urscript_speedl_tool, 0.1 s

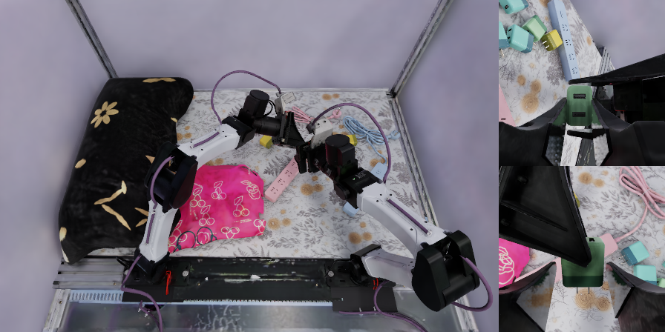R 157 781 507, -38 44 82, 91 0 42, 59. L 148 766 531, 95 30 -1, 25 -83 -51, 27. Camera 952, -2 86 51, 100 2 0

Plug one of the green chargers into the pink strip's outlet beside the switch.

speedl(in_tool([-0.016, -0.002, -0.017, 0.00, -0.05, 0.07]), a=5) # right
rq_move(78) # right
speedl(in_tool([0.000, 0.000, 0.000, 0.00, 0.00, 0.00]), a=5) # left
rq_move(255) # left
